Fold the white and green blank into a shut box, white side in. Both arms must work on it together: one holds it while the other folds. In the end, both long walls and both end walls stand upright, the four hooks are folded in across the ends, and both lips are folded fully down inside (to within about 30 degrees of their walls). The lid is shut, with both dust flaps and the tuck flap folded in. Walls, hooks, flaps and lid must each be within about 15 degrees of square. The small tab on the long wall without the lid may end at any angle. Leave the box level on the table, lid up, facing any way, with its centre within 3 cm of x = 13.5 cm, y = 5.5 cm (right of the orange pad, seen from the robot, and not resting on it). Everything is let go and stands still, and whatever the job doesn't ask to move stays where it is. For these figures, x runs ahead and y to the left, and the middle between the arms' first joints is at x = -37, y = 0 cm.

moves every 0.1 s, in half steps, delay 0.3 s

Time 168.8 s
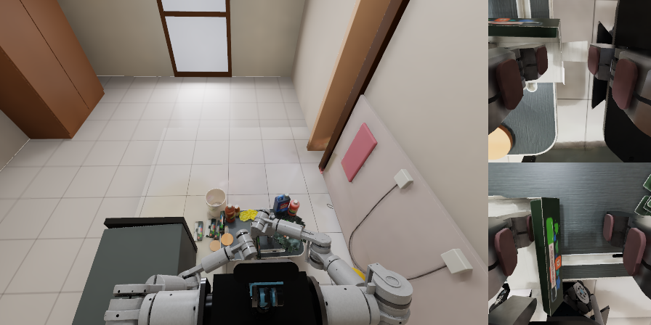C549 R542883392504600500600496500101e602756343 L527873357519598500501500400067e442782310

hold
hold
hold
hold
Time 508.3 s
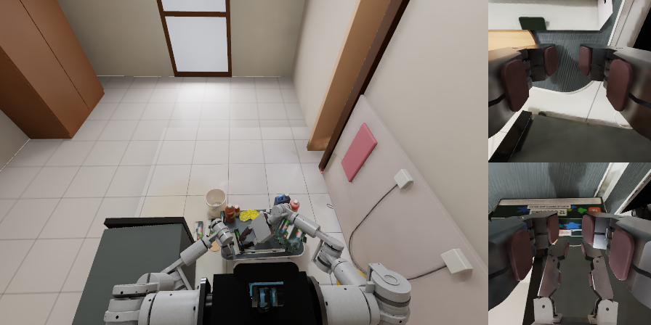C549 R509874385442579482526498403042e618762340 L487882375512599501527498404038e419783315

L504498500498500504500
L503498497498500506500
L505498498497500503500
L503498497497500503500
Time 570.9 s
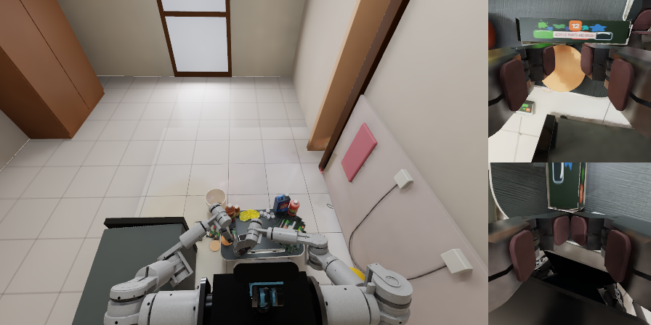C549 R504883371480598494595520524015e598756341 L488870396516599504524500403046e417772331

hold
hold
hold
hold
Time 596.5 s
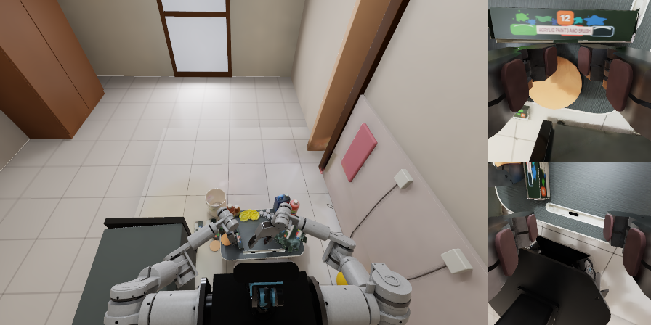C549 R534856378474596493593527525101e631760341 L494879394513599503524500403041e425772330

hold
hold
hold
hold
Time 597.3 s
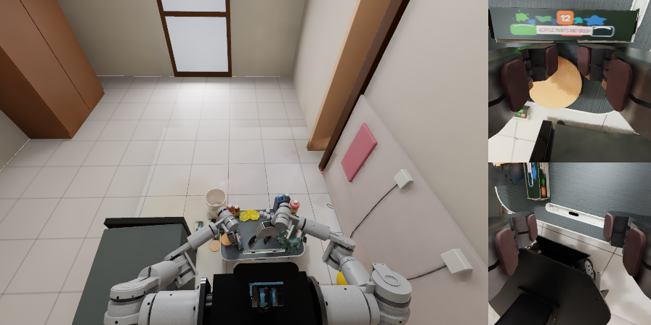C549 R534856378474596493593527525101e631760341 L494879394513599503524500403040e425772330

hold
hold
hold
hold
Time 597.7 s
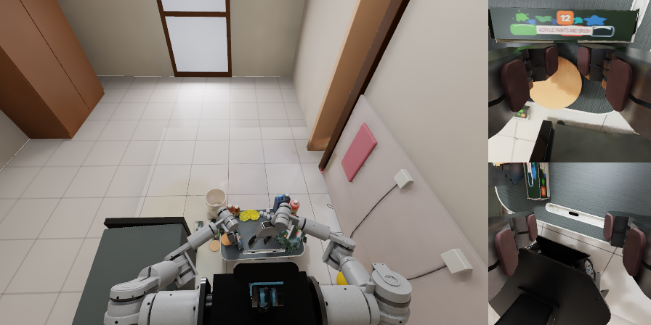C549 R534856378474596493593527525101e631760341 L494879394513599503524500403038e425772330

hold
hold
hold
hold
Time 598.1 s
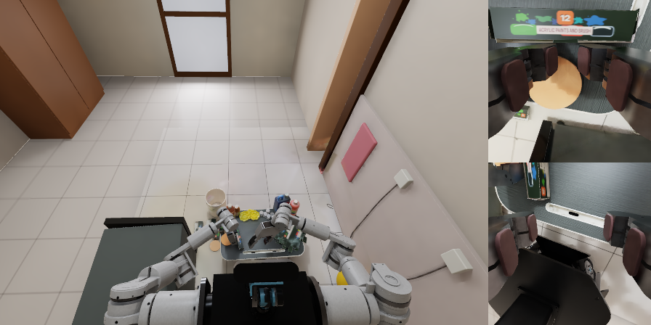C549 R534856378474596493593527525101e631760341 L494879394513599503524500403037e425772330

hold
hold
hold
hold
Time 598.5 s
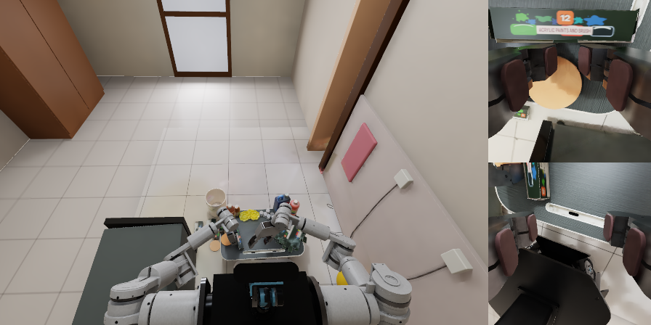C549 R534856378474596493593527525101e631760341 L494879394513599503524500403037e425772330

hold
hold
hold
hold
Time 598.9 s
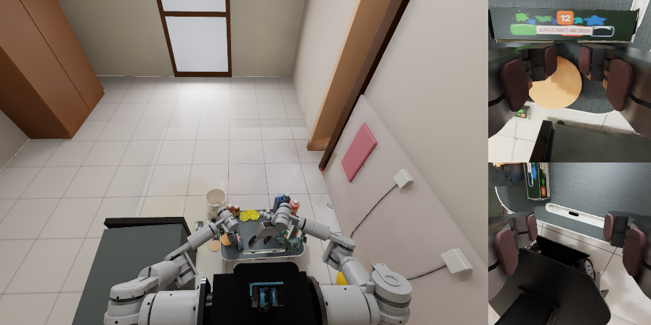C549 R534856378474596493593527525101e631760341 L494879394513599503524500403038e425772330

hold
hold
hold
hold
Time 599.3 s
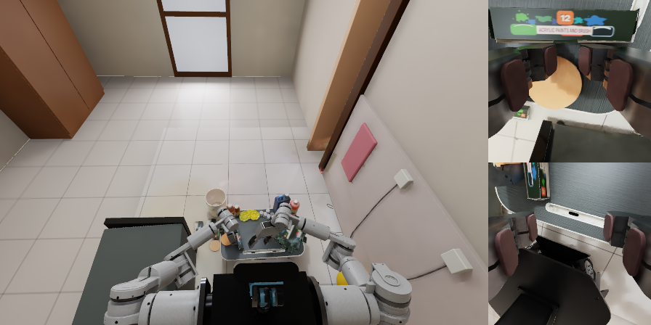C549 R534856378474596493593527525101e631760341 L494879394513599503524500403038e425772330

hold
hold
hold
hold
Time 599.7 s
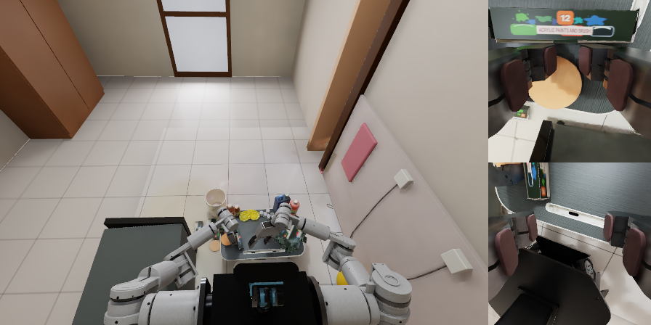C549 R534856378474596493593527525101e631760341 L494879394513599503524500403038e425772330

hold
hold
hold
hold
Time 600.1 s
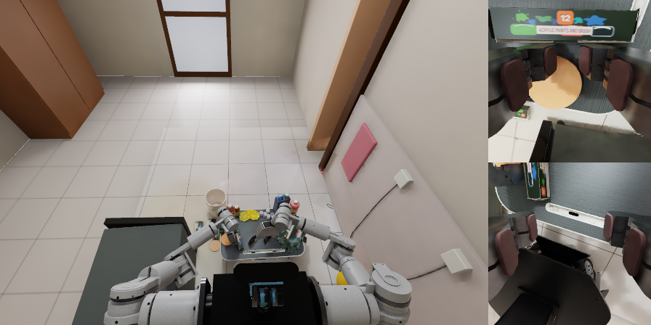C549 R534856378474596493593527525101e631760341 L494879394513599503524500403040e425772330

hold
hold
hold
hold
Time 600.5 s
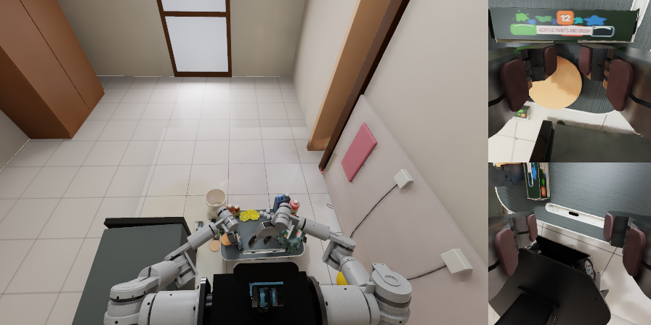C549 R534856378474596493593527525101e631760341 L494879394513599503524500403039e425772330

hold
hold
hold
hold
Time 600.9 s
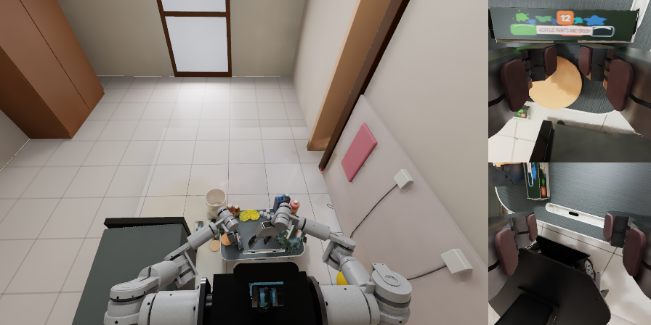C549 R534856378474596493593527525101e631760341 L494879394513599503524500403040e425772330

hold
hold
hold
hold
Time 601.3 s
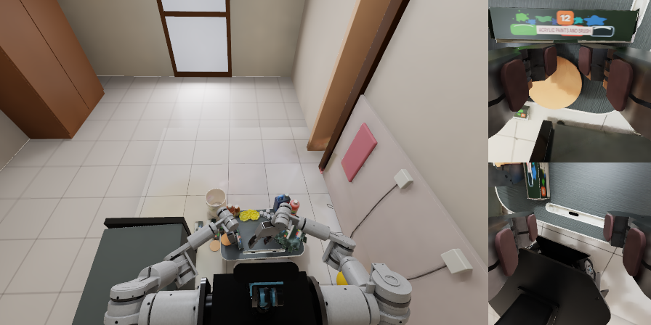C549 R534856378474596493593527525101e631760341 L494879394513599503524500403040e425772330

hold
hold
hold
hold
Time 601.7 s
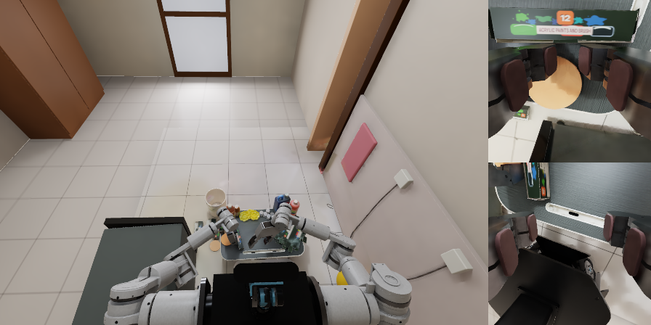C549 R534856378474596493593527525101e631760341 L494879394513599503524500403040e425772330

hold
hold
hold
hold
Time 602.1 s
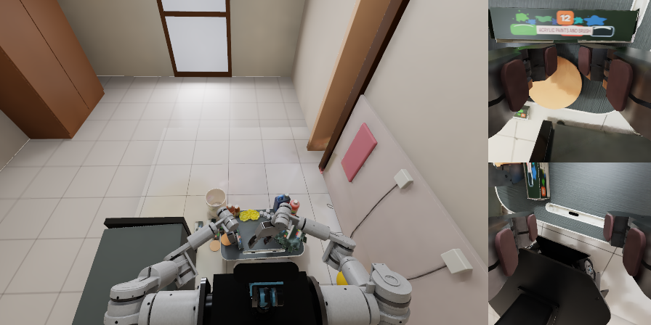C549 R534856378474596493593527525101e631760341 L494879394513599503524500403041e425772330

hold
hold
hold
hold
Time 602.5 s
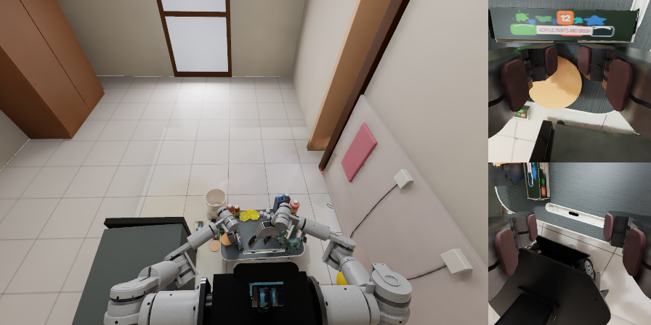C549 R534856378474596493593527525101e631760341 L494879394513599503524500403041e425772330

hold
L494498498
L488498497
L488498497
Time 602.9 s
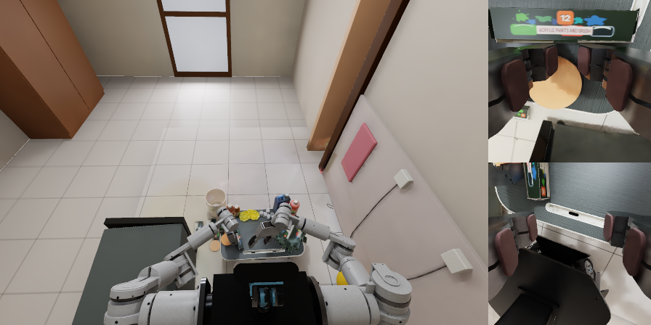C549 R534856378474596493593527525101e631760341 L494879394513599503524500403039e425772330

L486500496
L489472495
L490446493
L494442498500500496520
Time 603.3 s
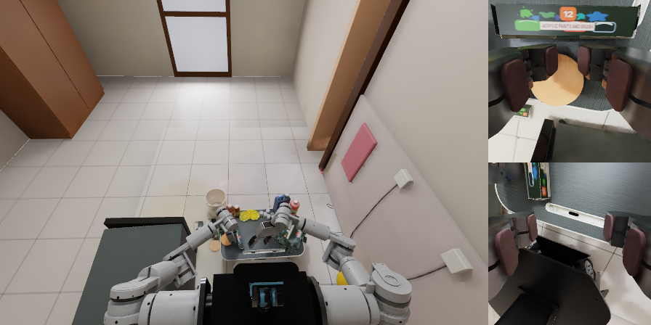C549 R534856378474596493593527525101e631760341 L492878395513599504524501403039e423773330

L496446498501500494520
L498452499502500496527
L500458500502500496521
L502460501502500496527
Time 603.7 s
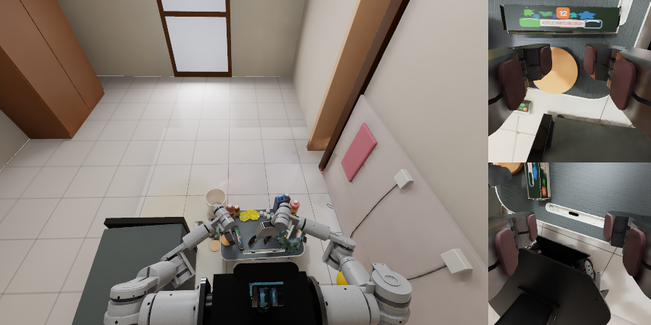C549 R534856378474596493593527525101e631760341 L490868392515599503524499403060e420773330

L500460500501500498520
L500476500501500498507
L499494502
hold
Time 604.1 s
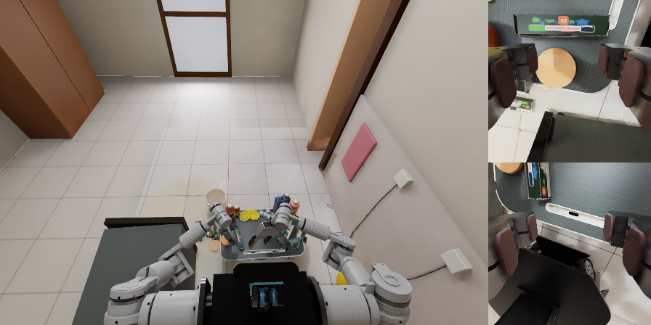C549 R534856378474596493593527525101e631760341 L490859392517598504523500403102e418773330

hold
hold
hold
hold
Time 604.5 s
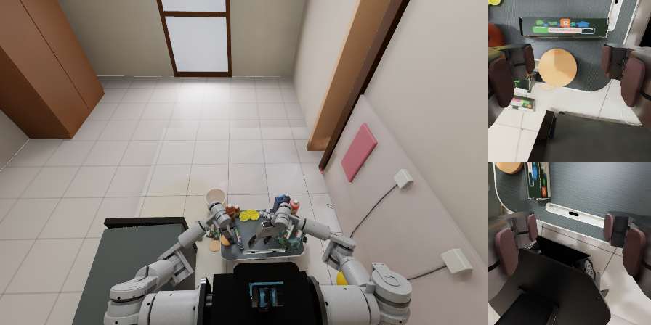C549 R534856378474596493593527525101e631760341 L490857393517598504524500403101e418772331

hold
hold
hold
hold
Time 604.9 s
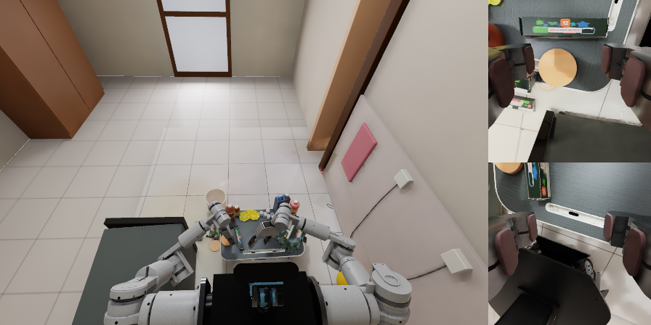C549 R534856378474596493593527525101e631760341 L490857393517598504524500403101e418772331

hold
hold
hold
hold
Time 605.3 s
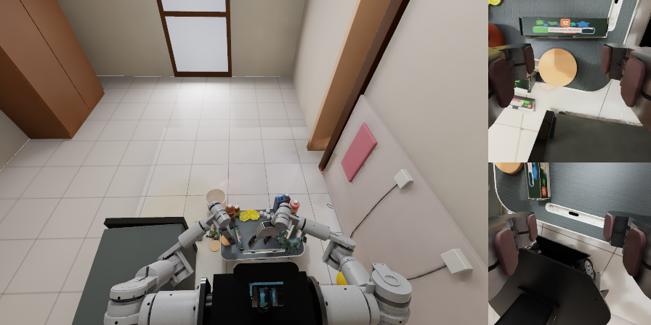C549 R534856378474596493593527525101e631760341 L490857393517598504524500403101e418772331

hold
hold
hold
hold
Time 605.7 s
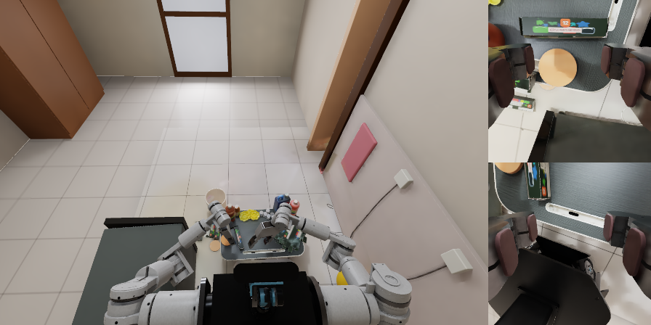C549 R534856378474596493593527525101e631760341 L490857393517598504524500403101e418772331

done
